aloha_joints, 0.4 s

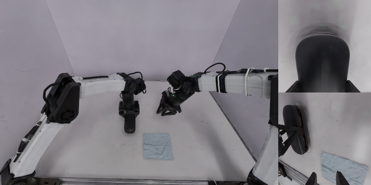R joints 34 108 79 -43 -25 39, 309 -107 114, 0 52 -86, -2 -86 -52, 26. L joints -45 140 120 -68 1 -49, 337 56 49, 1 -3 -100, 5 -100 3, 58. Camera -92 5 594, 76 0 -65, 2 -100 2
[-0.791, 2.443, 2.097, -1.191, 0.026, -0.853, 0.65, 0.592, 1.893, 1.384, -0.753, -0.440, 0.684, 0.29]

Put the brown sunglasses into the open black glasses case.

[-0.795, 2.465, 2.107, -1.234, 0.004, -0.858, 0.59, 0.592, 1.893, 1.384, -0.753, -0.440, 0.684, 0.29]
